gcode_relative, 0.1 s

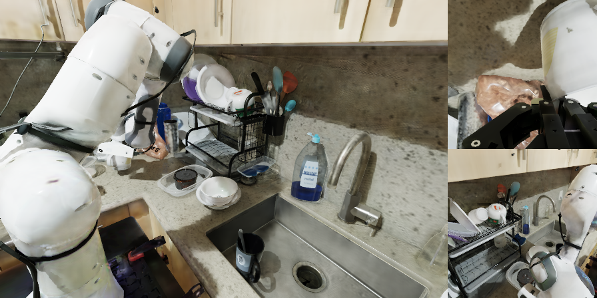R 332 574 126, 35 56 -75, -73 67 16, 9. Camera 8 -404 562, 63 66 -41, 73 -69 2

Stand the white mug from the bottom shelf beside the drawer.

G91 G1 X-0.2 Y-0.4 Z0.2 A0.0 B0.0 C0.0 S0.0
